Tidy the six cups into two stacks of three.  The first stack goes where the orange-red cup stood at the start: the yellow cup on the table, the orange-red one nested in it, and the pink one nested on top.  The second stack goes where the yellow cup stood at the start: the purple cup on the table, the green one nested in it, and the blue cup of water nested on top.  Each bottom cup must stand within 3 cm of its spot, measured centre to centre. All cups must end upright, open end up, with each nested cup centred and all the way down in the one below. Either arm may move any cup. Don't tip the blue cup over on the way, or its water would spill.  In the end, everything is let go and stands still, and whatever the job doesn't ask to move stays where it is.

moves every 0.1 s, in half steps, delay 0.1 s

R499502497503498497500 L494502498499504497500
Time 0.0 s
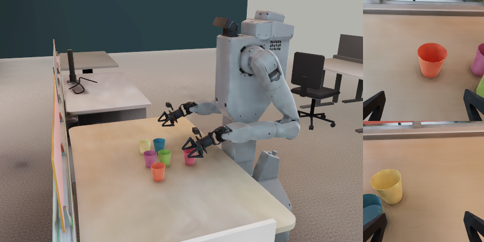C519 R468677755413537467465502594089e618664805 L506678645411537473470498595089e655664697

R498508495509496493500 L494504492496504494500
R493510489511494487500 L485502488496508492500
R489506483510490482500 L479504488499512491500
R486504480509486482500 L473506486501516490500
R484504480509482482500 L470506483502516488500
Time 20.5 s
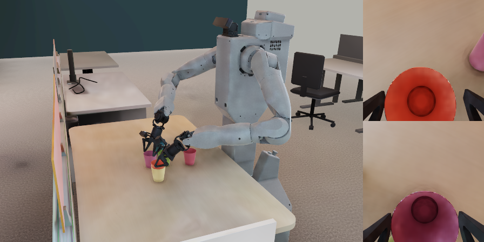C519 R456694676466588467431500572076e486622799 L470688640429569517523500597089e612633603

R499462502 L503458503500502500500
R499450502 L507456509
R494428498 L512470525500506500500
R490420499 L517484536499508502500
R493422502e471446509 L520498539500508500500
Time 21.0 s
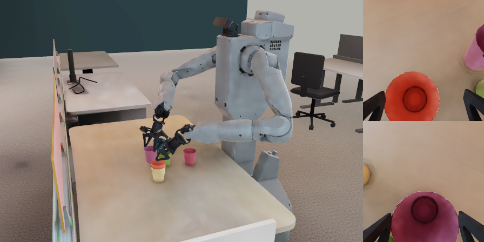C519 R456683676466589468431500572076e484618801 L471680644429568518525500597089e613632602

R495424507e469438510 L523504542500508500500
R481440529499494504500 L525508543500508500500
R474462550499490504500 L525508543500508500500
R472500573502484501500 L523506542500508500500
R475524578502480501500e506472574 L522504540500508500500e501494496
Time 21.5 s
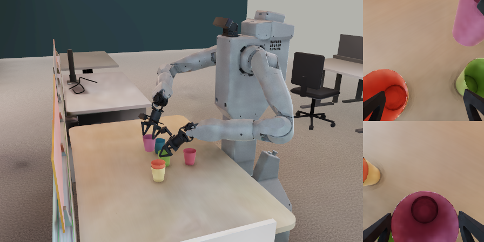C519 R453671684469588463424500565076e480608810 L478682656431568524533500594089e615632602

R479534577502480501500e509478571 L521506541500508500500e501494496
R474528575502482501500 L520504539500508500500
R476522570502494501500 L515500537499506502500
R472520569 L516500538499506502500
R479524567500516500500 L520506541500508500500
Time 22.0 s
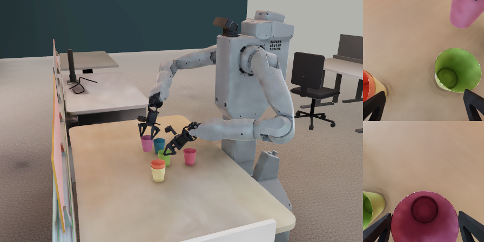C519 R448678700472588462418499558076e483606823 L482683664432568527538500593089e616632602

R481528567498524499500e532528547 L522512546500508500500
R495524545501516498500e525528530 L515510529
R504532542501516496500 L512506525502504501500
R499526540501518498500 L509506522500504500500
R490514535498518499500 L510506525500506500500
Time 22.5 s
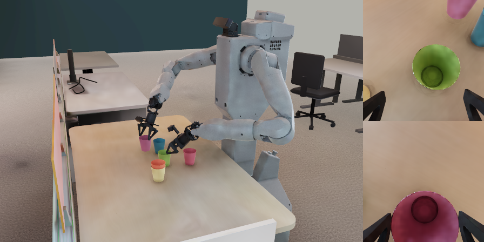C519 R447685711467589467428500570076e488609831 L486686671434568530542501591089e616633603

R491508526500512500500 L506504519
R492508523500508500500 L499504510
R494506517 L494504504
R495508520500506500500 L492504504
R495510521500506500500 L493504502
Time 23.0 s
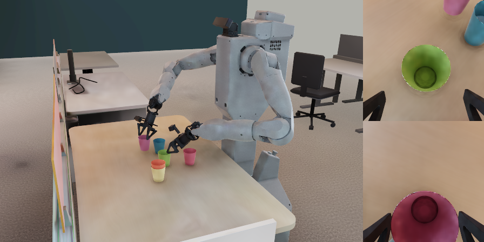C519 R444686717464588469433499575076e490609834 L486687675434568532544500590089e616634604

R496508518 L495506502
R497506516500504500500 L495502502
R497506516 L493502502
R497506514500504500500 L493502502
R499504510e508510507 L494500500e489494494
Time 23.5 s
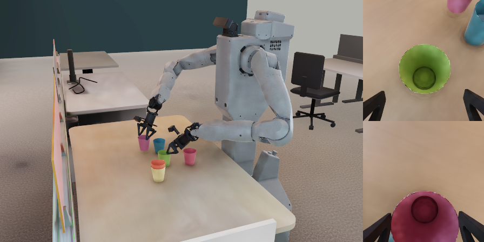C519 R443687720463588470436499577076e491610836 L486688675435569532544500590089e615635605

R501502504e508510503 L496498501e492492493
R503504503 L495494496
L494496492
L494496492
L498498495
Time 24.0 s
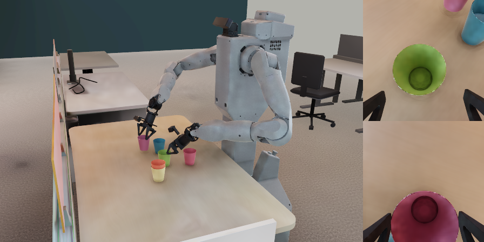C519 R443687720463588470437500577076e492611837 L486689677435569533545499589089e614635605

hold
hold
hold
hold
R499508496 L492504504
R498518493 L485508505
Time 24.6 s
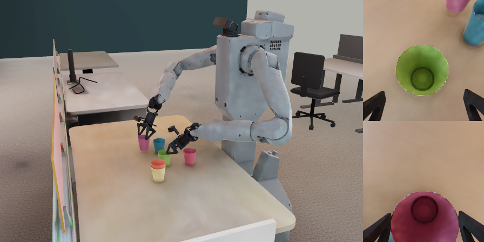C519 R442687721463588470437500577076e492611837 L486689676435569533545500589089e613635605

R499526491 L473514510
R503534491 L466516518
R505530493 L465518522
R504522495 L469516523
R500514494 L474512519
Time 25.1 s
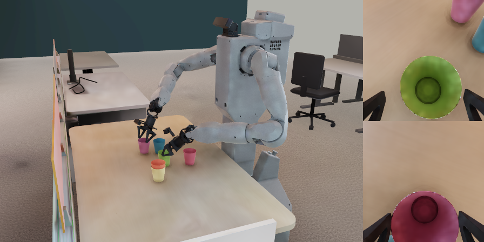C519 R443693720463588471436499577076e492613835 L478692678434568532544500590089e608639608

R499510496 L480510514
R500506494 L490508511
R502504494e505512498 L495506509
R504504495499500497515e505512498 L498502506500500500495
R507510498499500497515 L501502504500500500495
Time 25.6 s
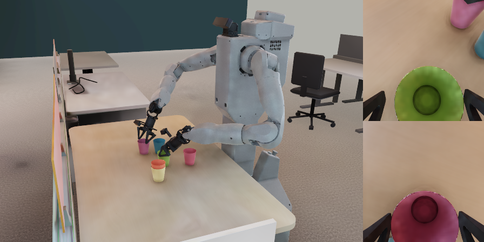C519 R443694720463588470436499577083e492614835 L475694679434568532544500590086e605641610

R503506497501500498511 L502502505501502498492
L502502505501502498492
L501502504500500500492
L501502503500500500492
L501502503500500500492
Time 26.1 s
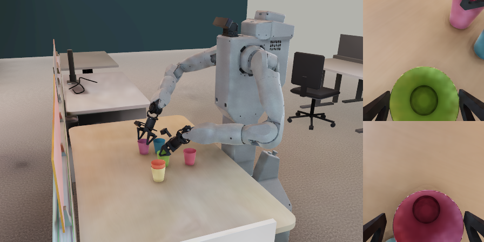C519 R443695719463588470436499577089e493615835 L475694680434568532544500590076e605641610

L502500501500500500495
L502502501500500500495
L499500502500500500506
hold
R500490500
R500480500
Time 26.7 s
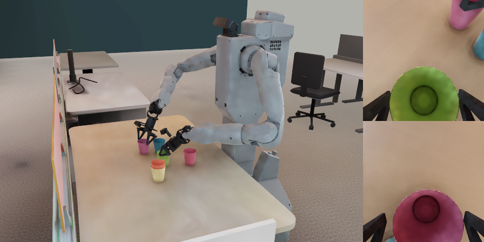C519 R443695720464589471436500577089e493614835 L475693680434568532544500590076e605641610

R499464502 L500490500
R497454503 L500478500
R493452519 L497464503
R487456536499498504500 L494450511500502500500
R488474557 L476444521499504502500e466490494
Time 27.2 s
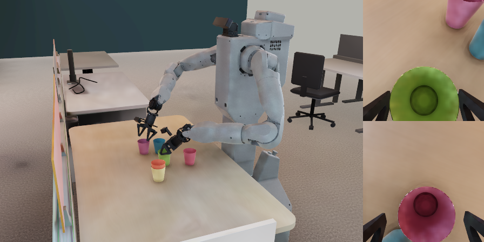C519 R443687722464588470436500577089e493611839 L476690682436570533545499589076e603641610

R487486567 L463444534501506503500e451492500
R487492567500500500500 L452444540501506504500
R488492564500498500500 L455452550501508503500
R488492564 L459458556502508501500
R488492566502498501500 L459458551500508500500
